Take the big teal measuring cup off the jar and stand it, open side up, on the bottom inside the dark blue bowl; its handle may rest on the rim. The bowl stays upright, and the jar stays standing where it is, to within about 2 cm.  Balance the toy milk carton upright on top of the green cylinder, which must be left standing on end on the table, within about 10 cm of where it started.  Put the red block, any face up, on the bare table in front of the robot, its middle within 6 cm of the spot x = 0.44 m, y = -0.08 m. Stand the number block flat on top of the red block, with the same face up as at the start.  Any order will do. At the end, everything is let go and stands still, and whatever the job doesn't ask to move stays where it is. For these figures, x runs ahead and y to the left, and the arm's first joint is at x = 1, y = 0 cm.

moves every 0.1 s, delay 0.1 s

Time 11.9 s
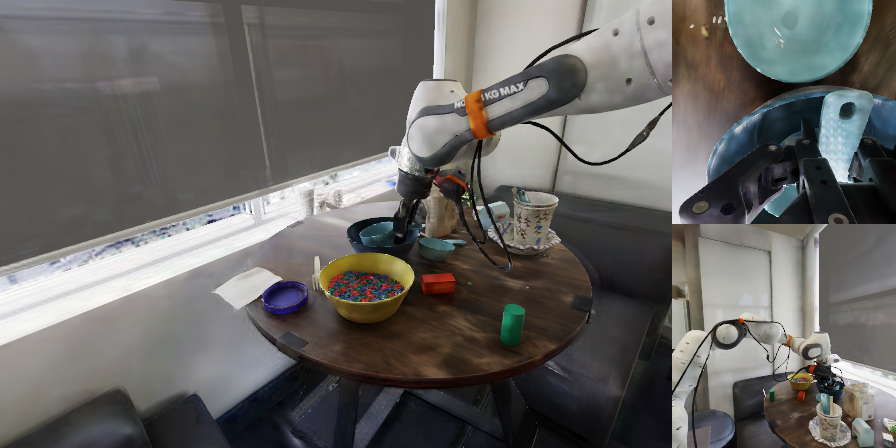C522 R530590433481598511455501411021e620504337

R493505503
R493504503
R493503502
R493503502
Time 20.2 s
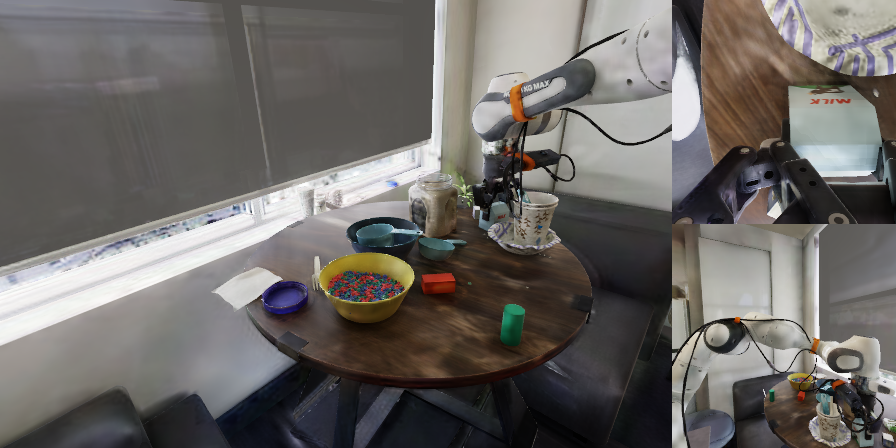C522 R598594465500600500407500463049e630506350

R501500498
hold
hold
hold
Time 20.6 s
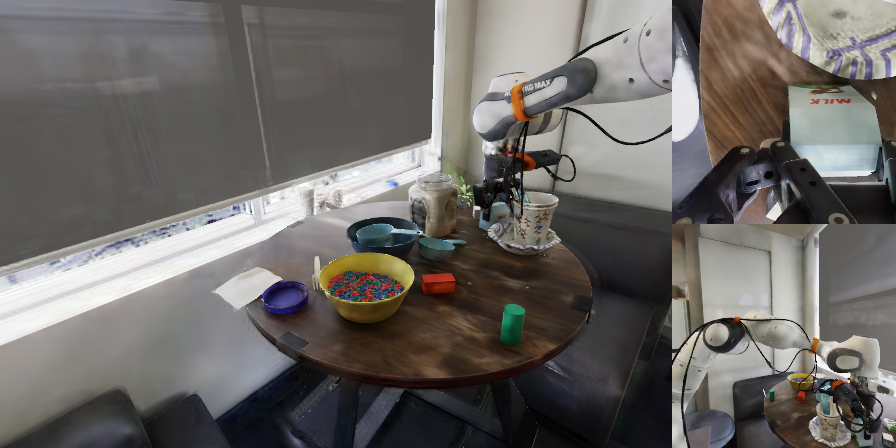C522 R598594465500600500407500463049e631506350

hold
R501483500
R501467500
R492447491
R483432483
R465439467
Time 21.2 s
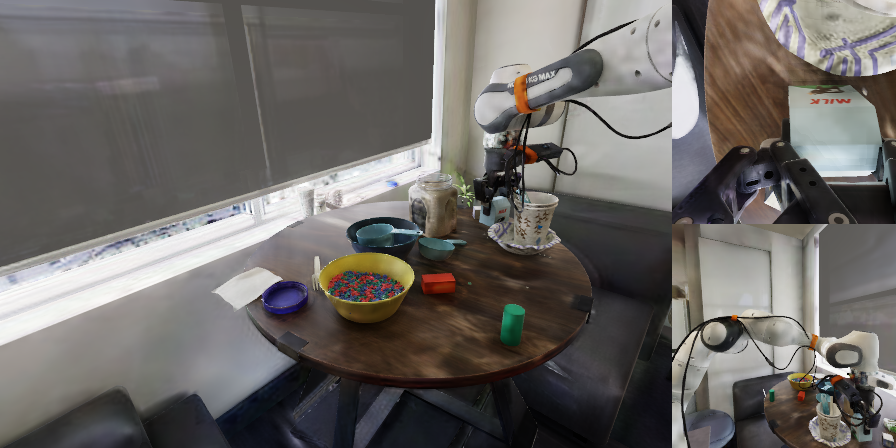C522 R597587464499600500408499462049e632504348

R451454454
R443471444
R441484440
R444490437
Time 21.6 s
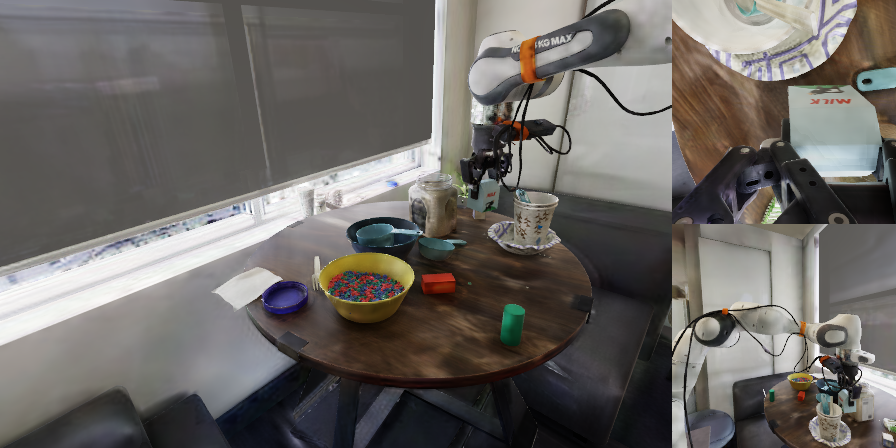C522 R582573451498600501408499461049e633500341

R448491437
R454490435
R459489433
R467489428
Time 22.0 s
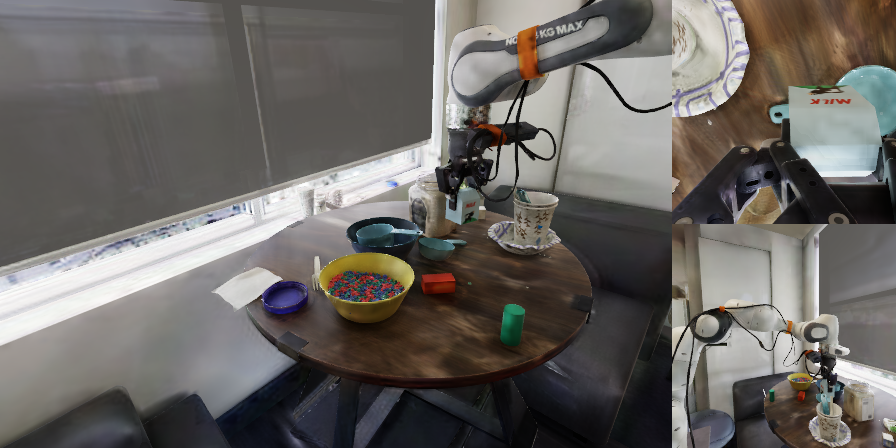C522 R564572431500600500408500461049e633496333

R474490425
R485491421
R495493419
R506495418
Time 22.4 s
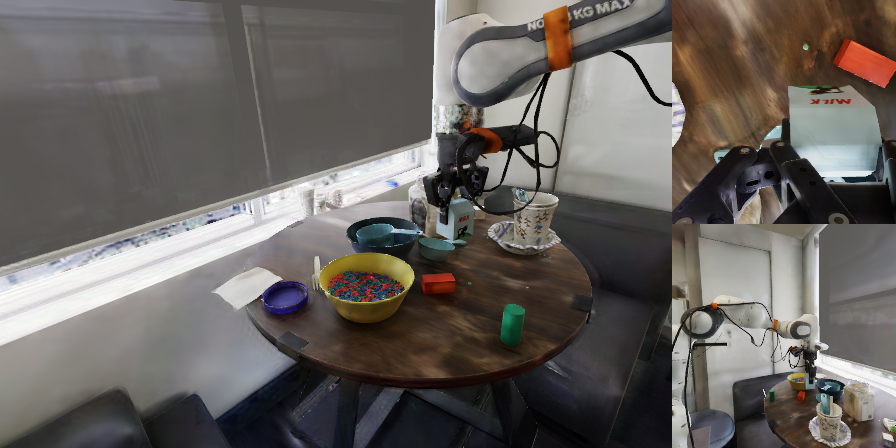C522 R554570411501600499408501460049e637492326

R515496417501502502490
R519498418501502502490
R521499419501503502490
R519502430501503502490
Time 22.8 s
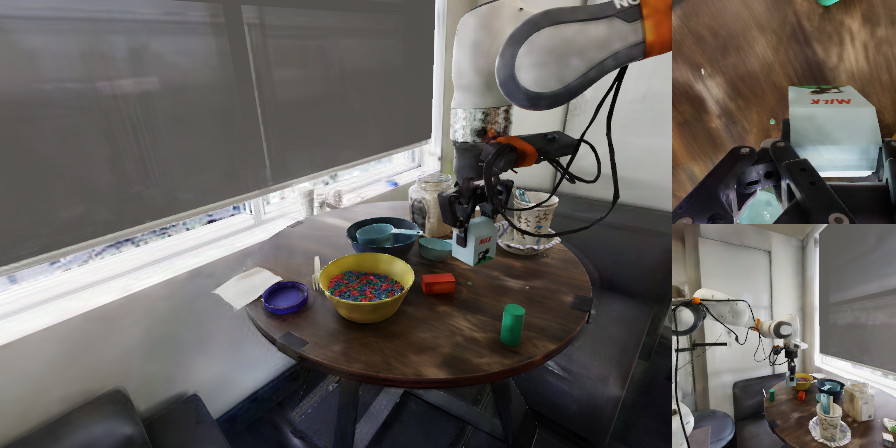C522 R555570382502600499408501460049e653487317

R517504442502503502490
R512503467502503502490
R508501487501503502490
R504498501501503502490
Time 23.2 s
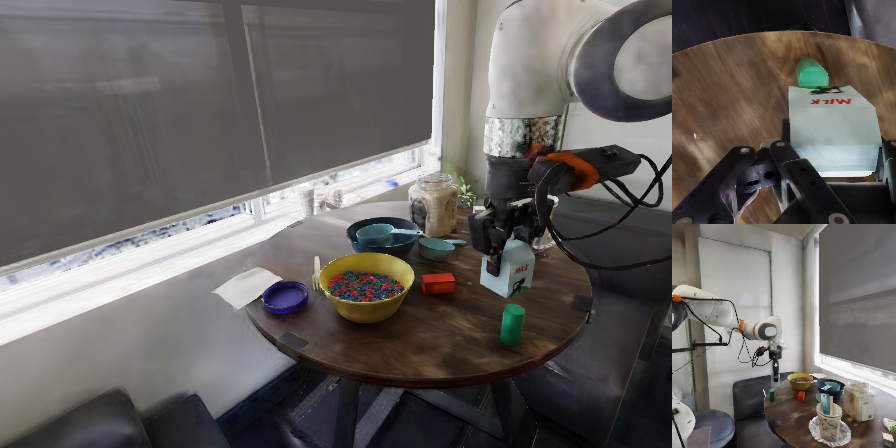C522 R559571364501600500409501460049e665486312

R501497507501503501490
R499496509501504501490
R498495509501504501490
R498495508501503501490
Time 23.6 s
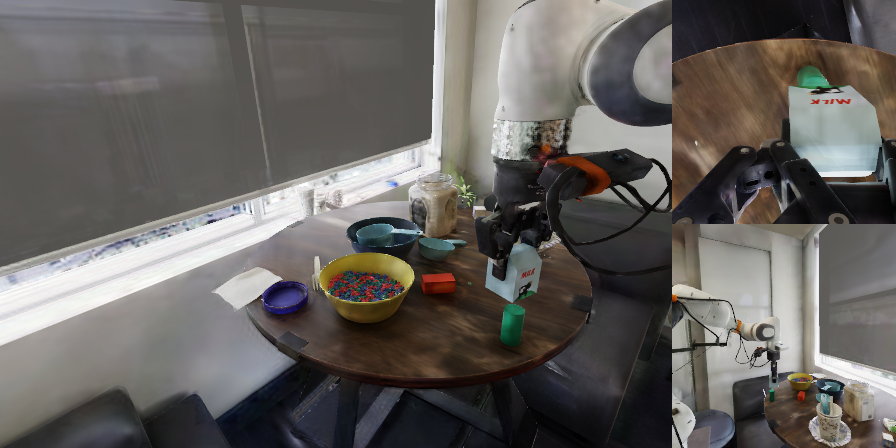C522 R560572362500600500408500460049e667486311

R498496506
R498496504
R498497502
R498498500
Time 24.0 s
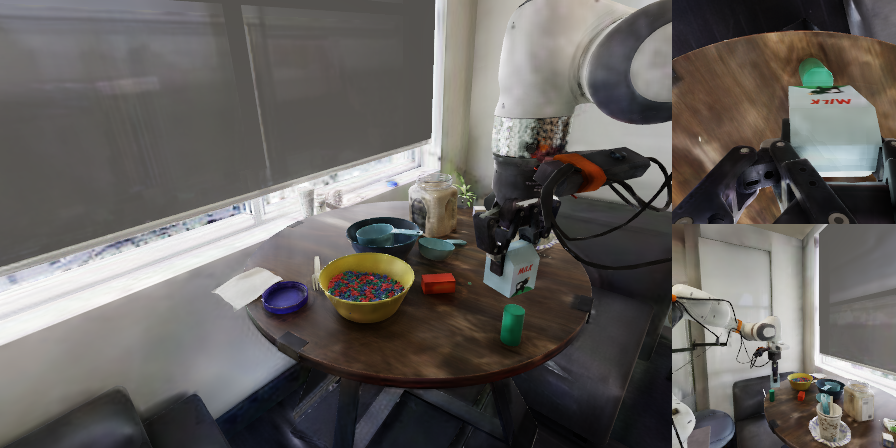C522 R560571364499600501407500462049e667486311

hold
hold
hold
hold
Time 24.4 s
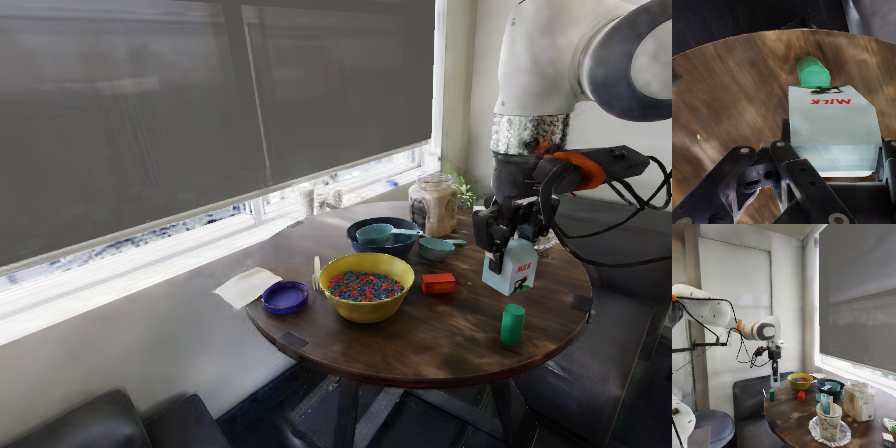C522 R559571364499600501407499462049e667486311

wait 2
R502504495
R504508489499501499490
R504508489
R505511488
R506513489
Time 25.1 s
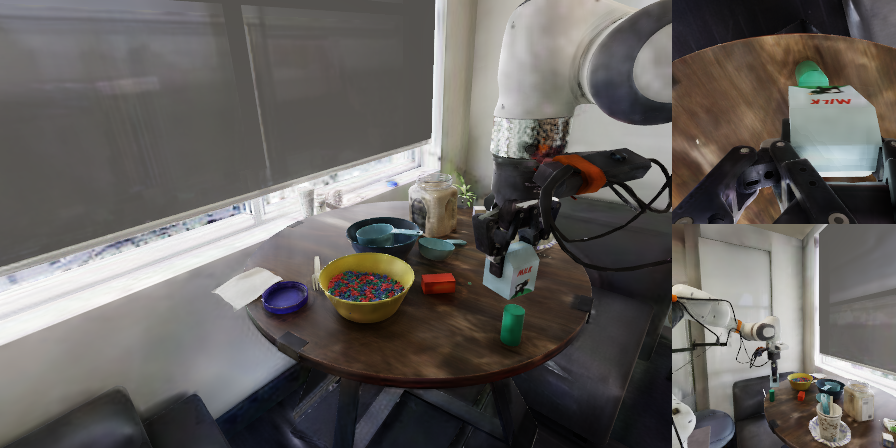C522 R560572363500600501407500463049e667486311

R506513489
R505513490
R503512491
R502512493
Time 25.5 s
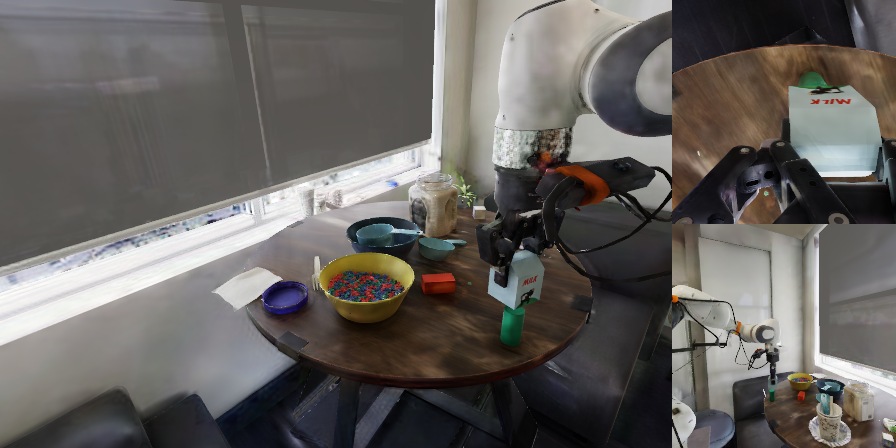C522 R561574361502600500407501463049e667486311

R501512494
R501511495
R501508496
R500506496
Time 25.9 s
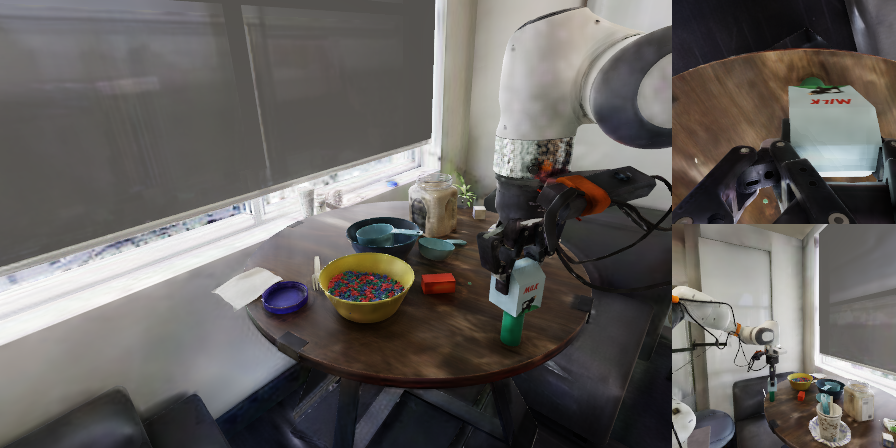C522 R561577360502600500407501463049e667486311

R500504497
R500503497
R500503497
R500503497
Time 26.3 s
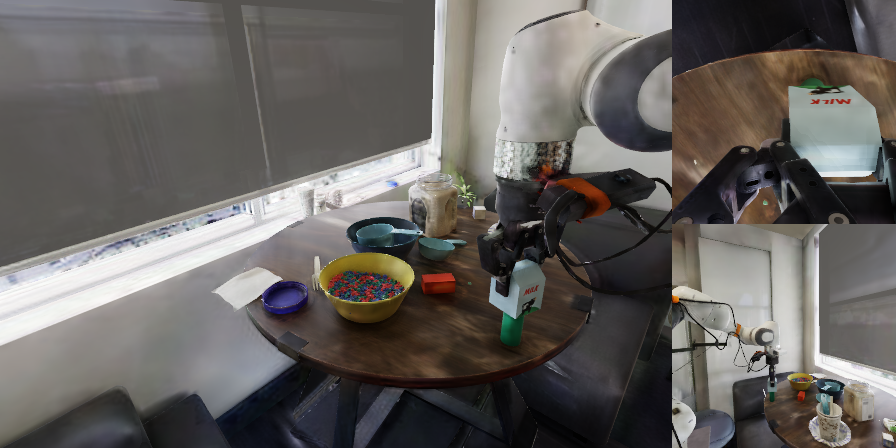C522 R561578360501600500407501463049e667486311

R501503497
R502501498
R503499499
R503498500
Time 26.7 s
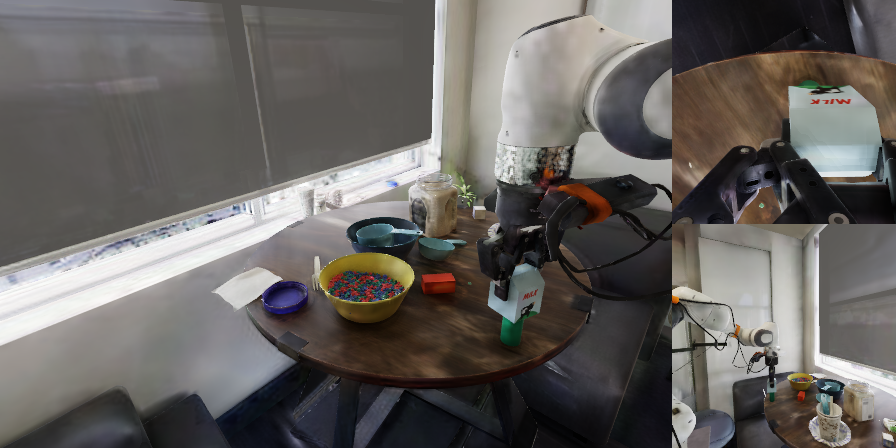C522 R561579359500600500407500463049e668486311

R502499500
hold
hold
hold
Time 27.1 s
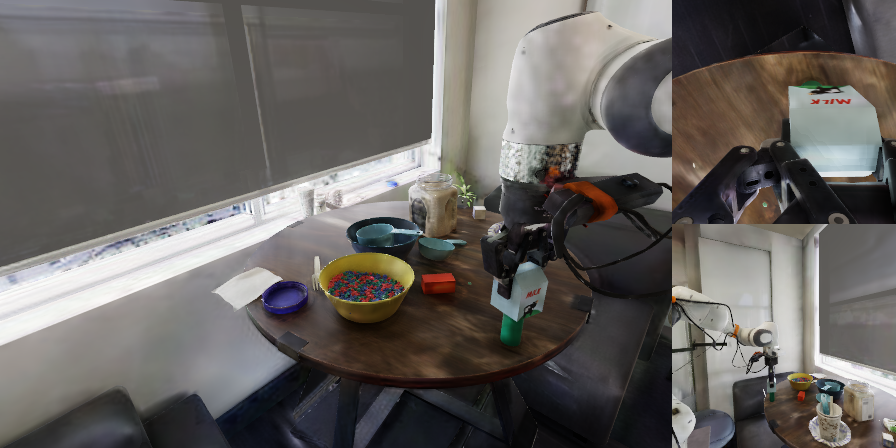C522 R562578359500600500407500463049e669486310

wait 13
R499498500
R499498500
R499500500
R499502500
R499503500
R499504500
R499503500499500500538
R500503500499500500538
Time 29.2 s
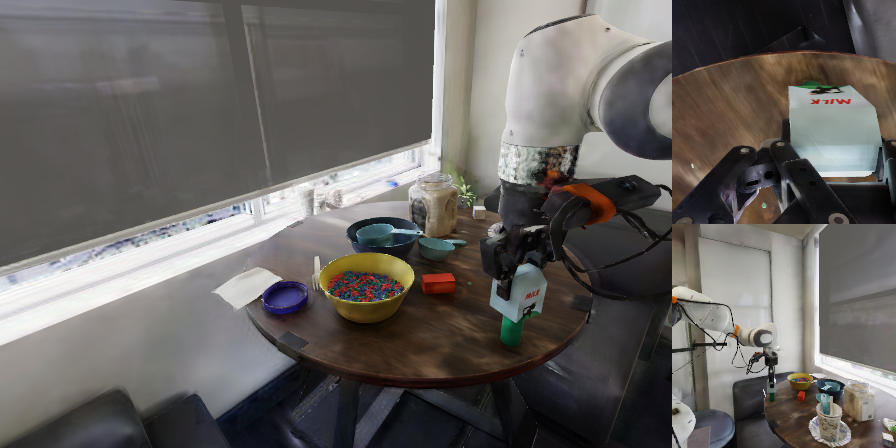C522 R561579360500600500407500463049e669486310

R500503500499500500538
R500503500499500500531
R500502500499500500521
R500501500499500500512
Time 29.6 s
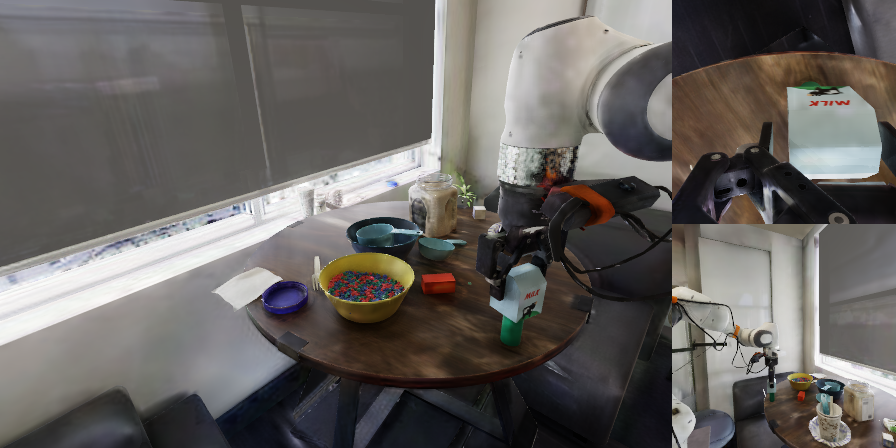C522 R561579359500600500407500464080e668486311

R501481501
R501461501
R498445508500492500500
R496436514500484499500
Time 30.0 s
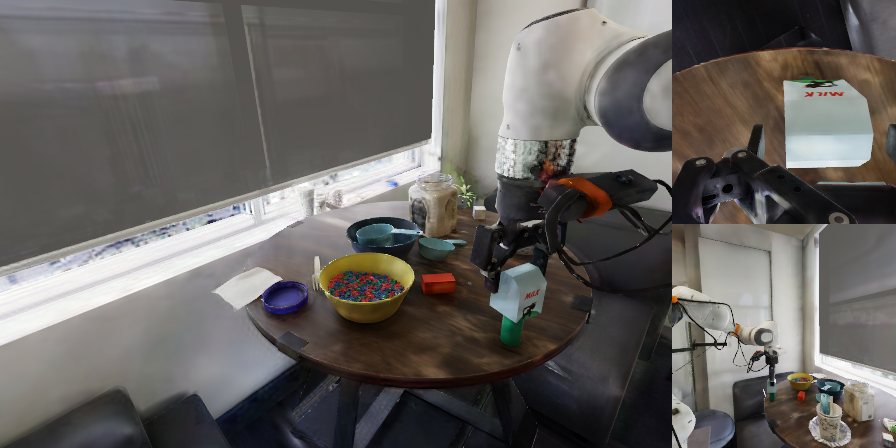C522 R560577360499600500407499464087e668486311

R491458527500474499500
R487485538499466498500
R483514545499461497500
R479532547499459496500
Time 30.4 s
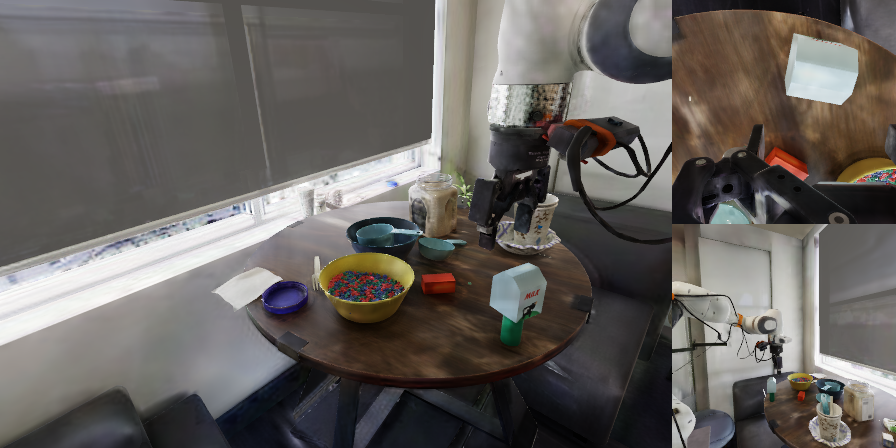C522 R557563368496600500420497440087e666486312

R474539547500458496475
R471539547501458497475
R471537547501457498477
R472535547501457499487
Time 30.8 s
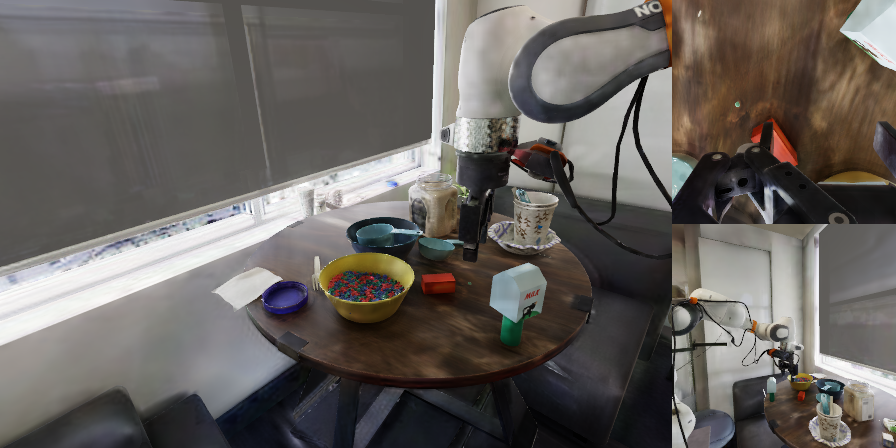C522 R552574382499600499452499413069e652487317

R474532546501459499500
R476530544501462499500
R482519531501474499500
R487509519501485500500
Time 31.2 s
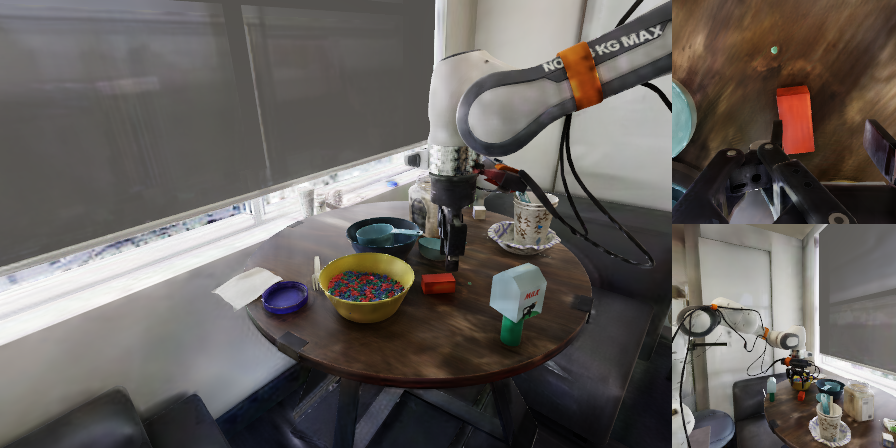C522 R546585394500600499490499401062e638491322

R491501508501493500500
R495496502501496500500
R497494500
R498495499
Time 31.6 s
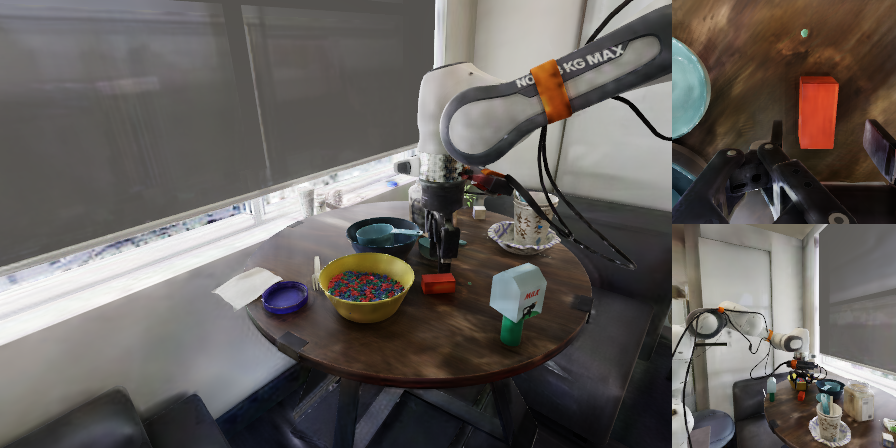C522 R543587398500600500499500400062e634493324

R499497498
R500498498
R501500497
R502500498
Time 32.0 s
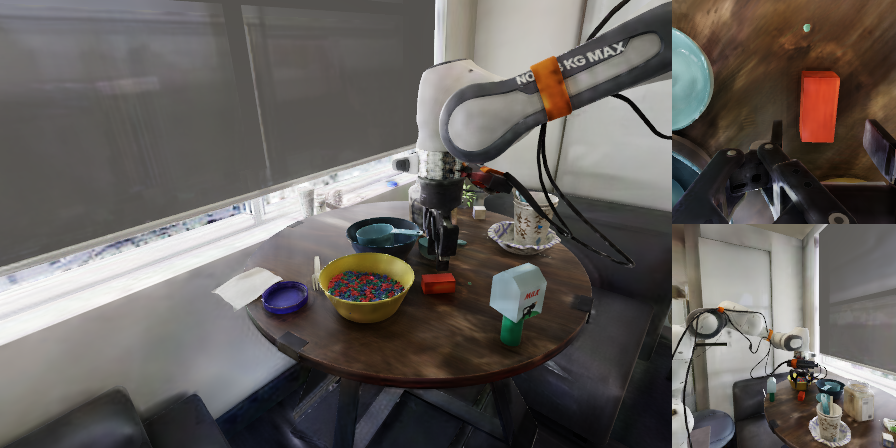C522 R542586398500600500500500400062e634493324

R502500499
R503500499
R503500500
R502499500
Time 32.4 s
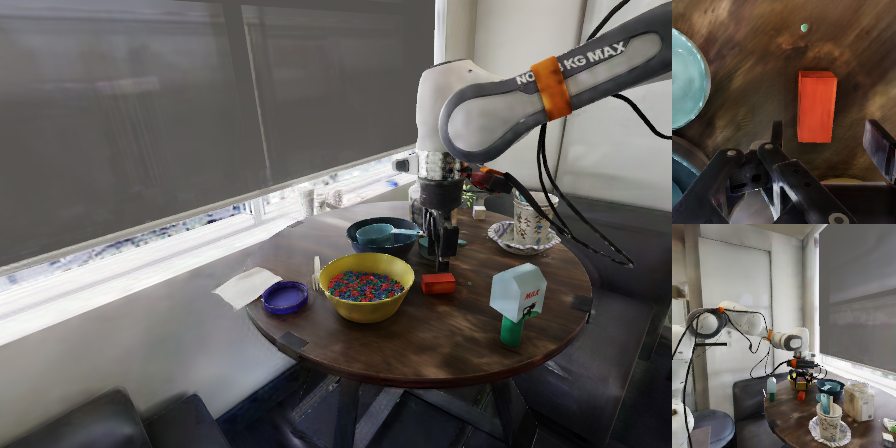C522 R542586397500600500500500400062e634493323

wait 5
R501510501
R501518500500499500500
R502525500500498500500
R501526501
